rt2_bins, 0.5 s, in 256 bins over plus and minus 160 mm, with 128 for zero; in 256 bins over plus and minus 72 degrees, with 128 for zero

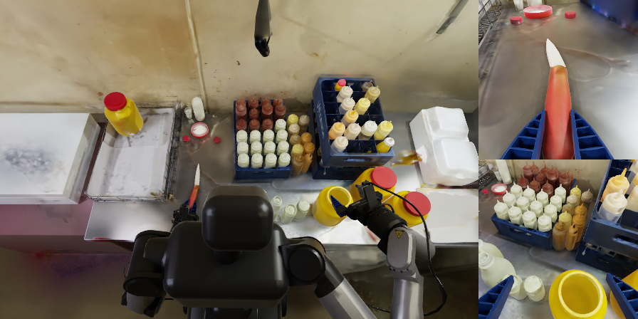R 243 -421 401, 76 29 -59, 38 -92 3, 102. L 335 212 14, 92 -18 -34, -20 -98 -1, 27. Camera -106 -34 1343, 46 0 -89, 0 -100 0

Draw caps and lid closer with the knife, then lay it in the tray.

0 128 128 128 128 128 128 0 130 126 153 129 134 128 255
